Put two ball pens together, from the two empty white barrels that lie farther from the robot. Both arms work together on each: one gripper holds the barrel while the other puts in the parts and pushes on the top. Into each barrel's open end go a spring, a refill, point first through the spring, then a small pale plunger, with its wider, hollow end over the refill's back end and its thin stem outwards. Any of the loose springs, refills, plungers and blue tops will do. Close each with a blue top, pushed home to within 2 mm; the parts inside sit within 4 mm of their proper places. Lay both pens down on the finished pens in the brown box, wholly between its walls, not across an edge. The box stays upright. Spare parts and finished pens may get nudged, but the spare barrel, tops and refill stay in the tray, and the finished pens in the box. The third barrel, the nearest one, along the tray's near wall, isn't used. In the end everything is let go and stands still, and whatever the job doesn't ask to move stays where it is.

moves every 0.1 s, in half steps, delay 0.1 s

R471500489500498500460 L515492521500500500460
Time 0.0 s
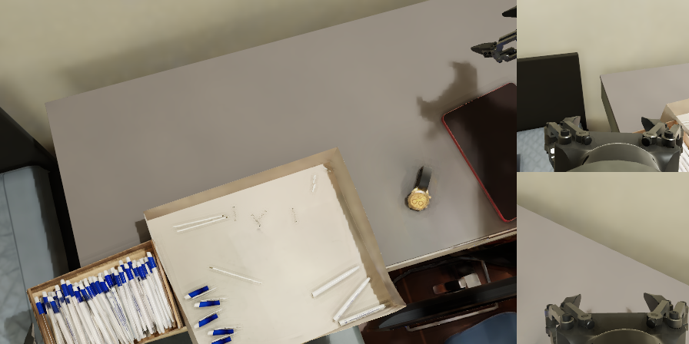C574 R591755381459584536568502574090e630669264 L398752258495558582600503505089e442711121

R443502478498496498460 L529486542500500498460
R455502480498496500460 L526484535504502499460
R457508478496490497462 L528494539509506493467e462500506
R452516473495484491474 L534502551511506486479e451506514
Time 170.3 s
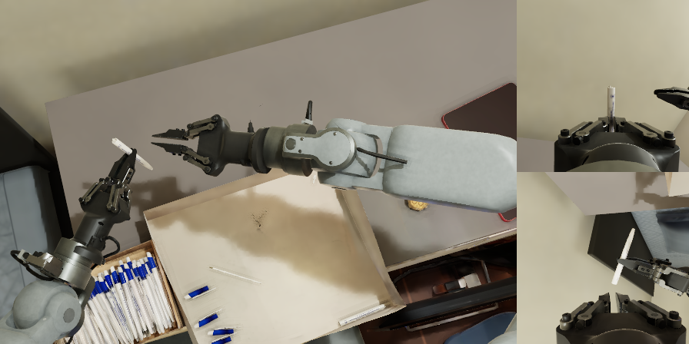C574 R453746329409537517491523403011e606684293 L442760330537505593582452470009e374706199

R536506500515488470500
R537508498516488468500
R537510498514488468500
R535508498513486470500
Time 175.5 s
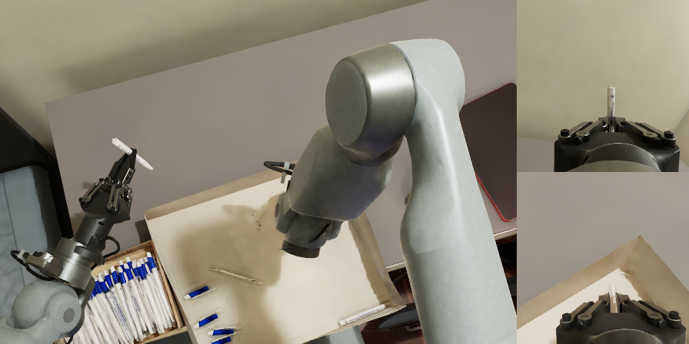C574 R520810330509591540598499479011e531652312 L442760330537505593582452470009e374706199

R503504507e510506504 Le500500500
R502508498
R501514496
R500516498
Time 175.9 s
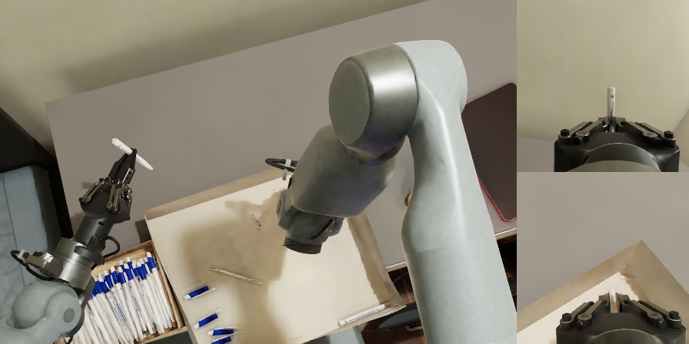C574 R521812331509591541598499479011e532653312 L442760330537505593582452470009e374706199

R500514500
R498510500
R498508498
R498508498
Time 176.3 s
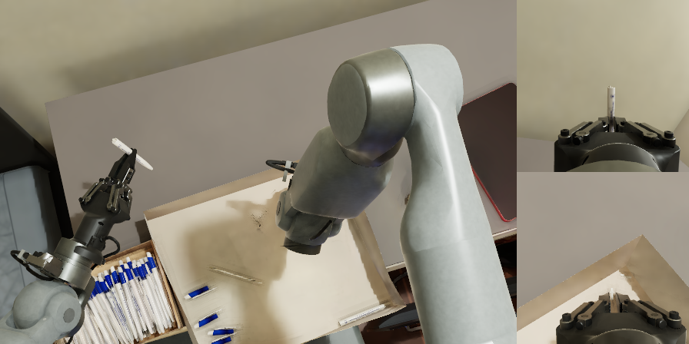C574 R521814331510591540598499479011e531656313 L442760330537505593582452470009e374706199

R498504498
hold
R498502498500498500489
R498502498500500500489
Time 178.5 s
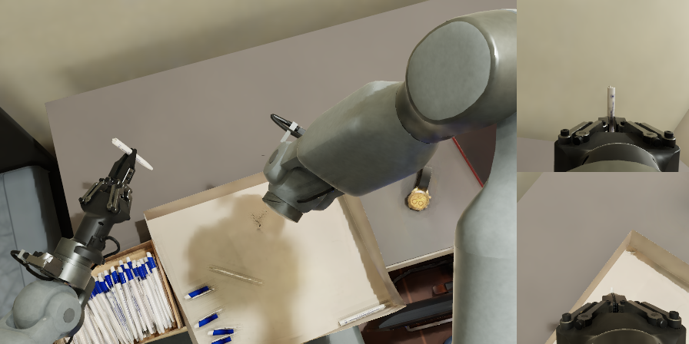C574 R508783324499598522580514442003e551628307 L442760330537505593582452470009e374706199

R438426493488532522498
R436428493488532522498
R433430499488530520498e529472483
R433432501488530520498e521474483
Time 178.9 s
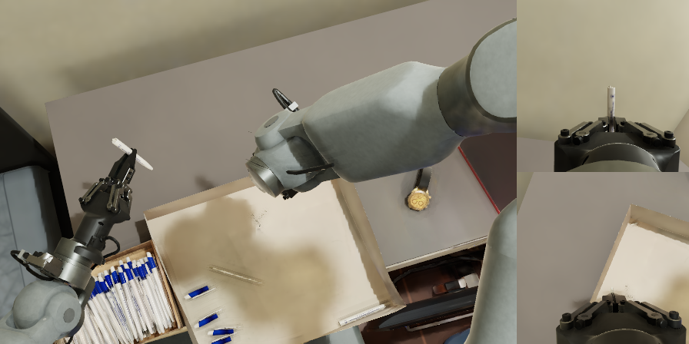C574 R496770321489598513561517423003e561623304 L442760330537505593582452470009e374706199

R428434506490530521498
R428436506488530520498
R426440507488530522498
R425442509488532522498e503488492
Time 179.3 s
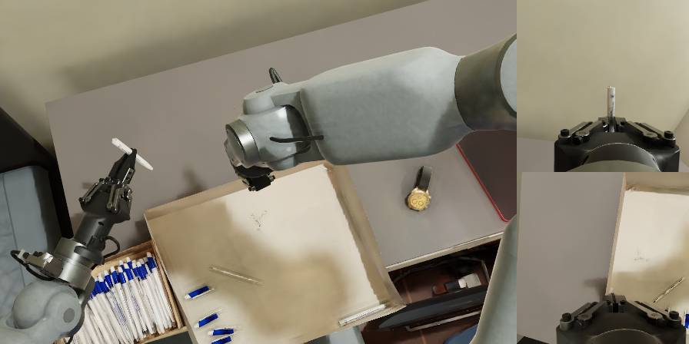C574 R482758320477597508540517410003e564621303 L442760330537505593582452470009e374706199

R425446511488532520498e491484492
R424448515491530519498
R426454516491528519498
R431462514489526518498
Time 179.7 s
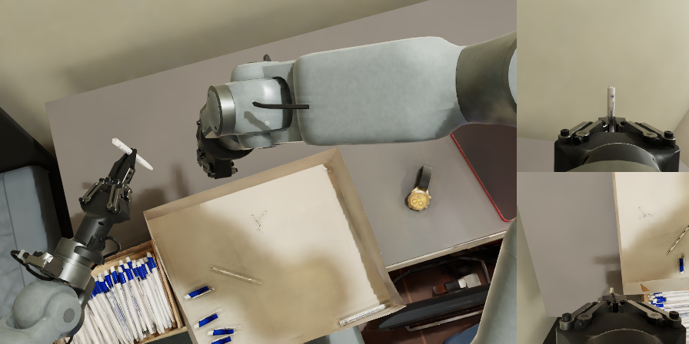C574 R466748322465593506516513402003e563620302 L442760330537505593582452470009e374706199

R451474512492518513498e478488496
R449478513492518513498e470486495
R442476520494522513498
R448478517494518511498
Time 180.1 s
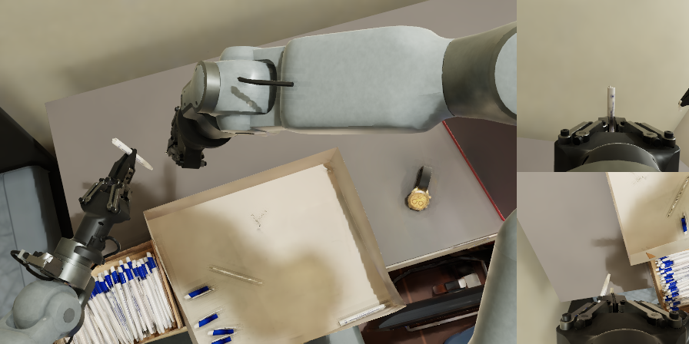C574 R455743325456590506499506400003e561621303 L442760330537505593582452470009e374706199

R447484513492518513498
R436484519491524515498
R447488515492518513498e473506505
R451498512492514511498e473508505
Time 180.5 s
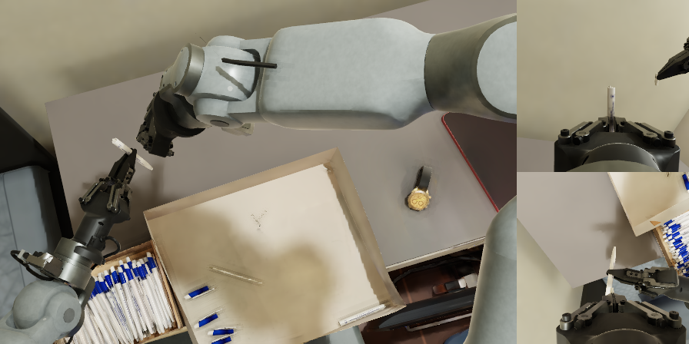C574 R444740328449586507484499401003e557624305 L442760330537505593582452470009e374706199

R458506517494516509498
R459508513494514509498
R466506508494512509498
R479502506497506506498
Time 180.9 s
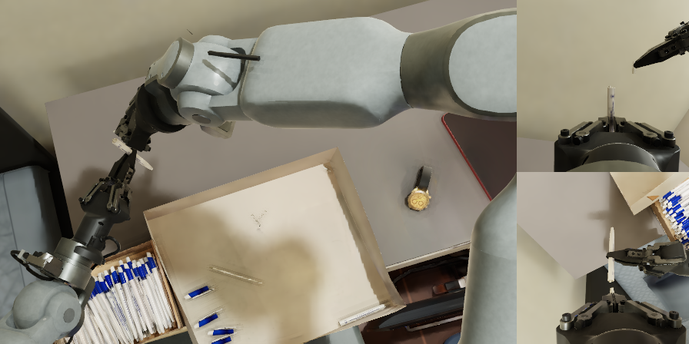C574 R437742331444583510474494404003e554627307 L442760330537505593582452470009e374706199

R487508502497504504498
R487510502
R490514500498504502498
R489510502
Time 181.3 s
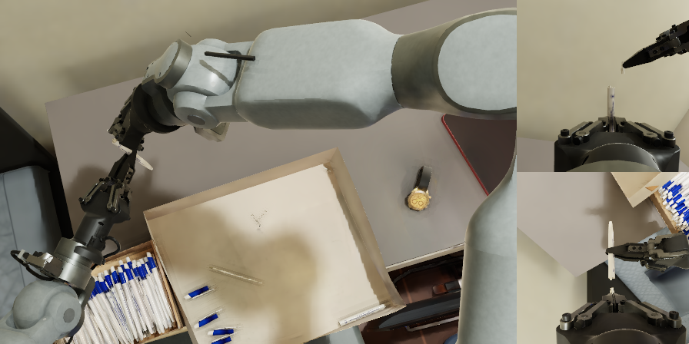C574 R435744332443582510471492405003e552630308 L442760330537505593582452470009e374706199

R490510500499502504498
R487510502499504504498e503522509
R492512501e503524509
R494504499
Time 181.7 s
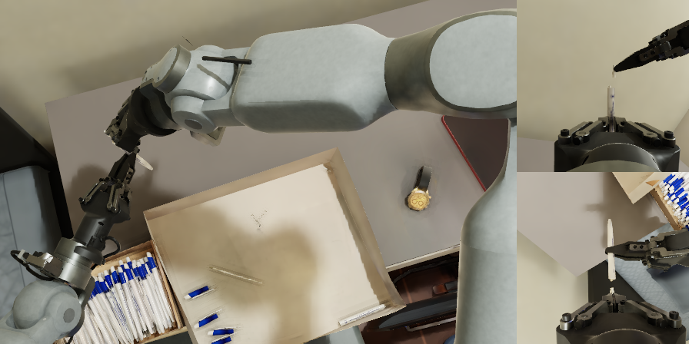C574 R433747332442581511470491405003e552633309 L442760330537505593582452470009e374706199

hold
R500496502
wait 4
R502504500
R502510500
R502512500
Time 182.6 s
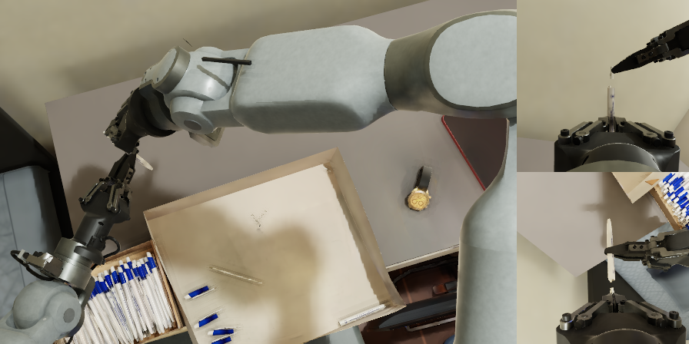C574 R433747332442581511470491405003e552634310 L442760330537505593582452470009e374706199

R502510498
R502506500
hold
hold
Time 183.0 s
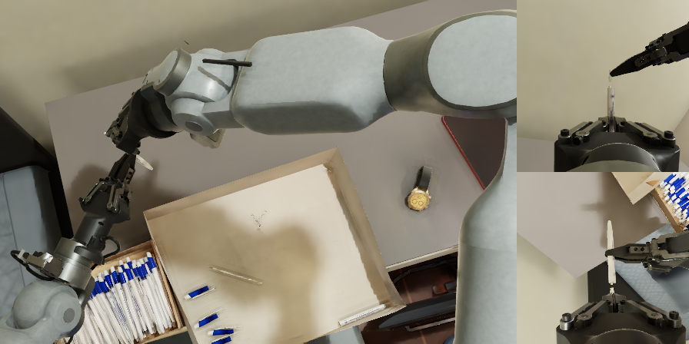C574 R433749332442581511470491405003e552635310 L442760330537505593582452470009e374706199

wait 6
R500502498498500502498
R500504498498502500498
R502506498
R503506496498502500498
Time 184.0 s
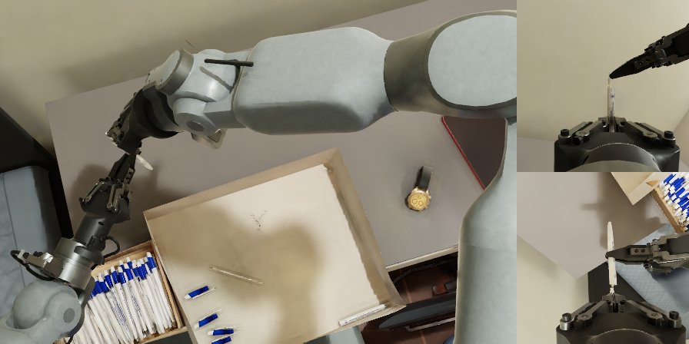C574 R433749332442581511468490406003e552635310 L442760330537505593582452470009e374706199

R503506494
R501504496
R501504496
R501502496
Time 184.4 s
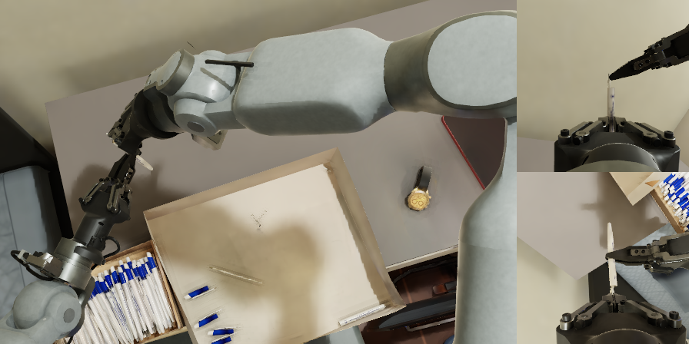C574 R433750332442581510468489406003e552635310 L442761330537505593582452470009e374706199

R501502496
R501502496
R501502496
hold
R498496500
R496490501502496500498
R495490503
R497492506
R497494504
R497494504
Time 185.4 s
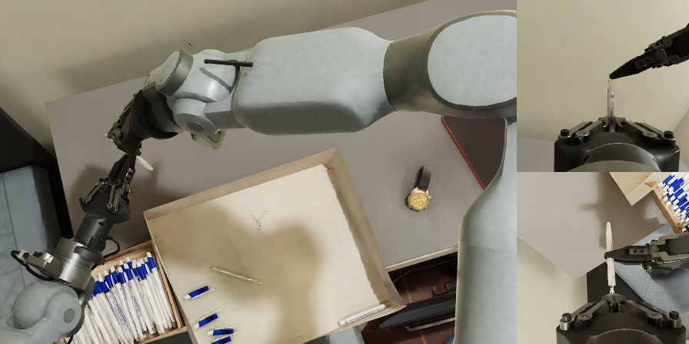C574 R433749332442581510469490405003e552635310 L442761330537505593582452470009e374706199

R497494504
R497496504
hold
hold
hold
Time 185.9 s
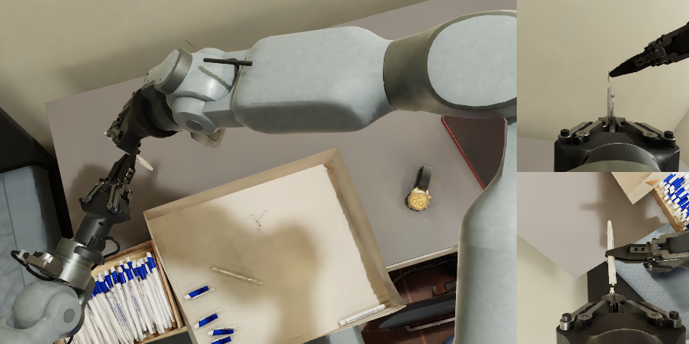C574 R433749332442581510470490405003e552635310 L442761330537505593582452470009e374706199

hold
R501500496
R501502494
R501502496
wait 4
R502502498
R502504498498502500498
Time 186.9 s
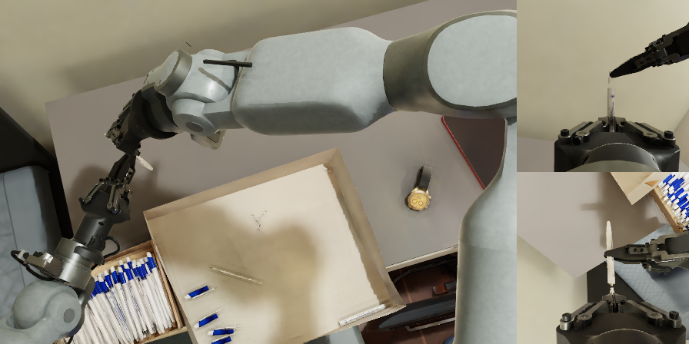C574 R433749331442581510470490405003e552635310 L442761330537505593582452470009e374706199

R504506499
R504508499498504498498
R504508501
R503506496
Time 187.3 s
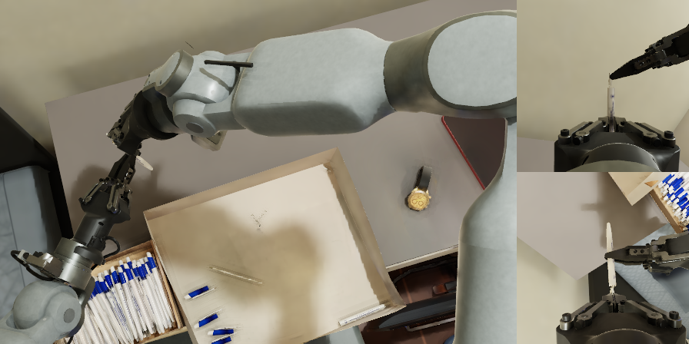C574 R433749332443581511467490406003e552635310 L442761330537505593582452470009e374706199

R501504496
R501504496
R501504496
R501504496
R501502496
hold
Re506508503
Re506508503
hold
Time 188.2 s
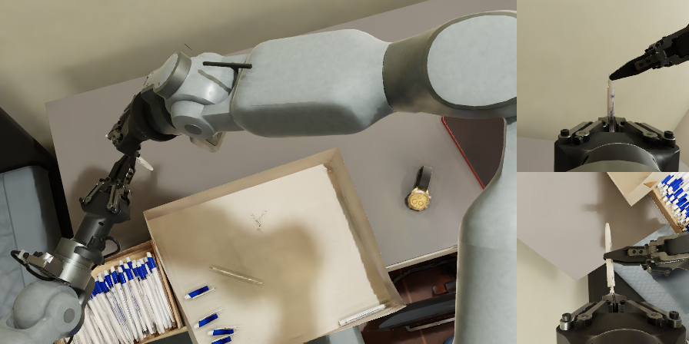C574 R433750331443581510468489406003e552636311 L442761330537505593582452470009e374706199

hold
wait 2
R502498502502498502498
R502498502504496503498
R502500500
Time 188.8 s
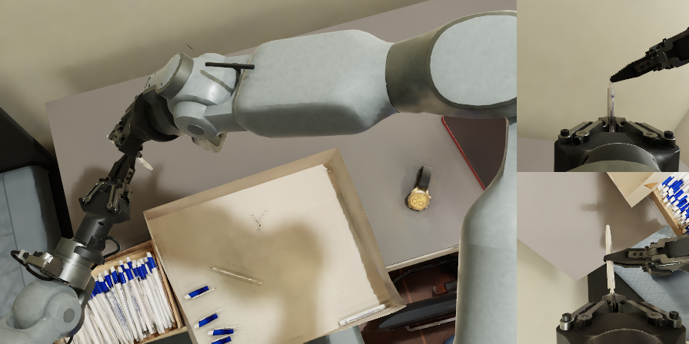C574 R434750331442581511469490406003e553636311 L442760330537505593582452470009e374706199

hold
R502502500
R502504500
hold
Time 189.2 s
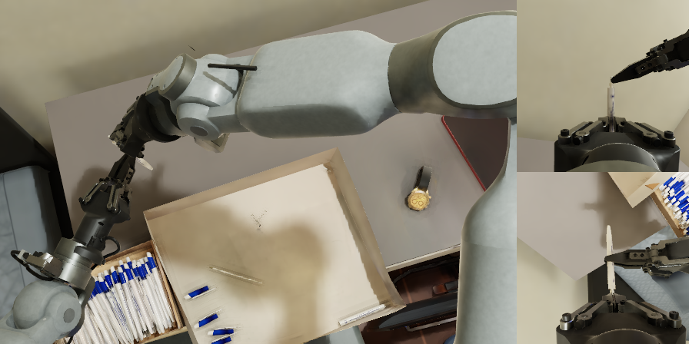C574 R434750331442581511469490405003e553636311 L442760330537505593582452470009e374706199

hold
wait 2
R500500498500500500514
R500500498500500500510
R500500500500500500507
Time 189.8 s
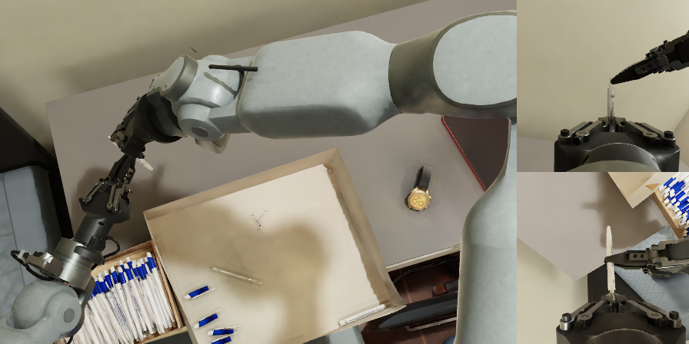C574 R434751331442581511469490405012e554636311 L442760330537505593582452470009e374706199

hold
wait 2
R504484501
R508468501
R521458485500498502507
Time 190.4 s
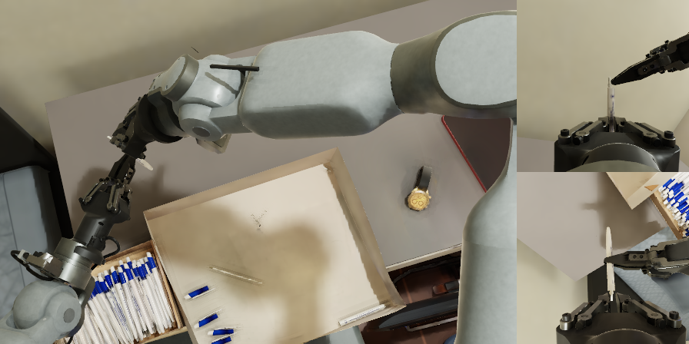C574 R435748331442581511469490405012e556635310 L442760330537505593582452470009e374706199

R528454466499496506507
R534478447495490515505
R533502439494486523500
R538520446493490517500
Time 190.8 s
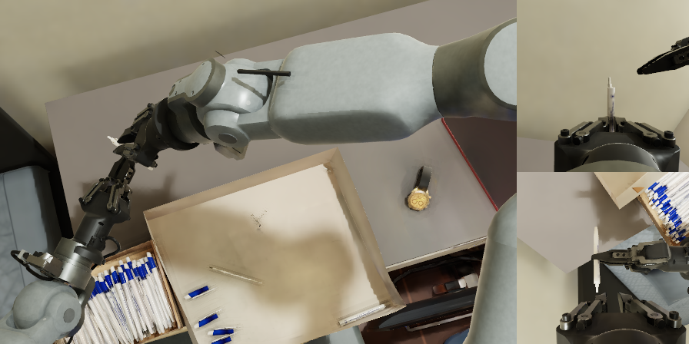C574 R440743322433574505477486404019e566635309 L442760330537505593582452470009e374706199

R534528445493490515500
R528528442497486518500
R536538435495486515500
R524526457496492510500
